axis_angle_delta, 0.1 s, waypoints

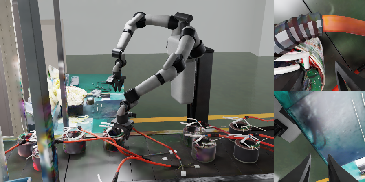R 377 -146 154, -1 0 -100, 71 -70 0, 25. L 479 317 67, -2 -1 -100, -65 76 1, 45. Camera 884 1717 851, -31 -89 -34, -95 32 0

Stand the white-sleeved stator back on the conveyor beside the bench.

right position: 0.0 0.0 0.0; rotation: -0.33 0.44 0.83 0.3; gripper: 2.6
left position: 0.5 0.4 3.3; rotation: 0.93 -0.20 -0.31 1.1; gripper: 4.5
